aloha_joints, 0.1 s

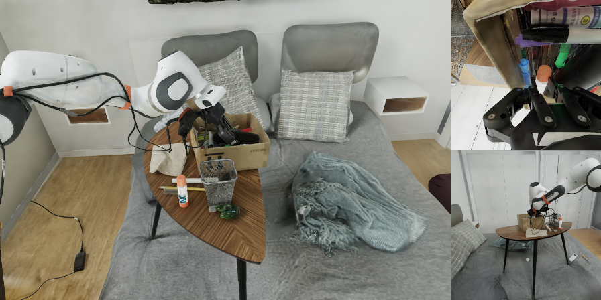R joints 3 54 1 -60 -33 137 47, 887 -5 85, 47 -33 -82, 42 90 -12, 28. Camera 462 -728 652, 38 72 -58, 88 -47 0
[0.051, 0.942, 0.019, -1.054, -0.575, 2.386, 0.820, 0.32]

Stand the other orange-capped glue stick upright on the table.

[0.058, 0.964, 0.017, -1.034, -0.570, 2.378, 0.829, 0.32]
